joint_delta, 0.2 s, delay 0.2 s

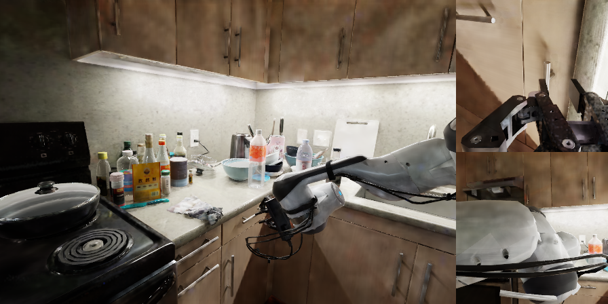R joints -52 79 52 -87 17 200 10, 812 -215 -24, 83 3 -56, 55 11 83, 30. Camera 262 419 396, 76 -63 -18, -63 -77 3

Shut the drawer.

R499502500502495497509501
